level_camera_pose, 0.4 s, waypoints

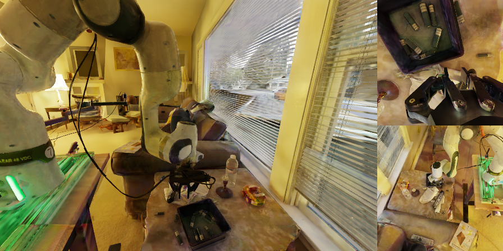R -10 494 550, -2 100 2, -100 -2 -5, 34. Camera 587, 1 28 96, 100 -2 0
R497623388498600502400498495034

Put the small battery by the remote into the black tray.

R476621424500600500403500523034
